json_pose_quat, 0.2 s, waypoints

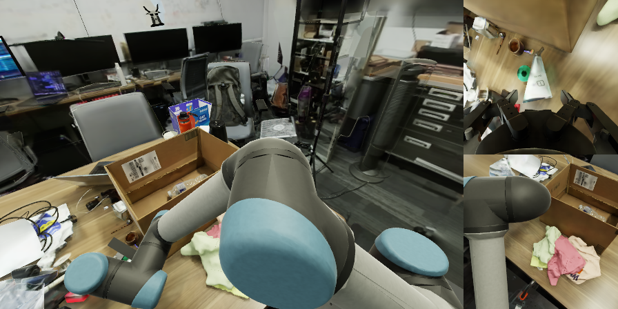R 666 374 83, 42 -17 -89, -90 -20 -38, 85. Camera 170 406 765, 48 -65 -59, -83 -56 -5
{"arm": {"position": [0.666, 0.374, 0.083], "rotation": [0.072, -0.742, 0.629, -0.220], "gripper": 0.085}}

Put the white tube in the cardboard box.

{"arm": {"position": [0.674, 0.369, 0.071], "rotation": [0.073, -0.742, 0.629, -0.219]}}
